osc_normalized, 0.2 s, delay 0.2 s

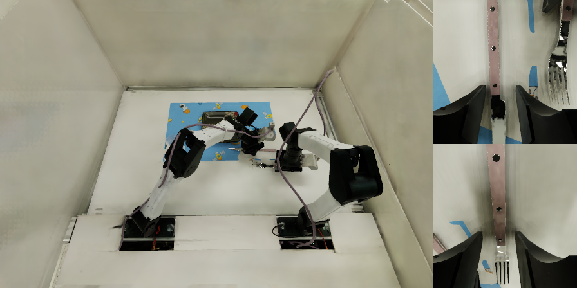R 258 -248 16, -3 -12 -99, -99 15 1, 42. L 343 -147 20, -8 -69 -72, -100 6 5, 42. Camera -111 43 853, 50 -1 -86, -1 -100 0

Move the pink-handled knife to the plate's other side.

[0.000, 0.000, 0.000, 0.000, 0.000, 0.000, 0.11, -0.001, -0.001, -0.005, -0.008, -0.003, -0.002, 0.10]
